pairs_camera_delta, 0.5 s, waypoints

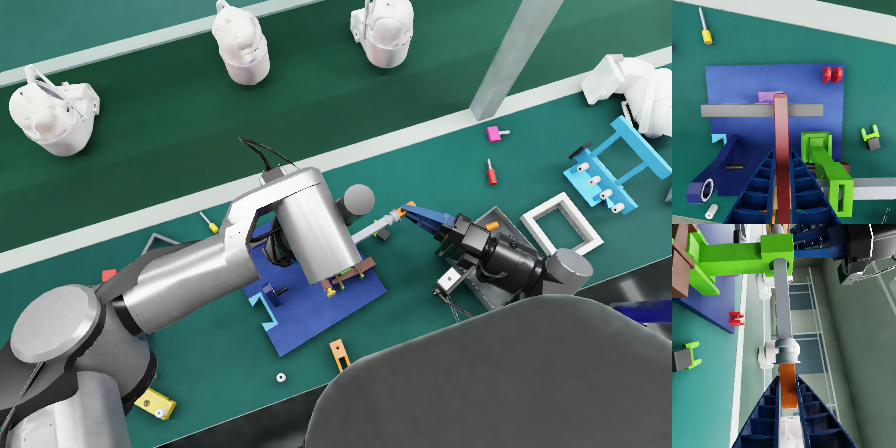R 129 -24 820, -88 -45 15, 1 -32 -95, 14. L -59 35 786, -14 11 98, 85 -49 18, 12. Camera 878, 0 -33 -94

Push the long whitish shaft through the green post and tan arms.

R: position x=-9 y=+5 z=-1 rotation rx=-0.1 ry=-0.1 rz=+0.1 grip=-14 | L: position x=+1 y=-1 z=+0 rotation rx=-0.1 ry=+0.1 rz=+0.2 grip=-12
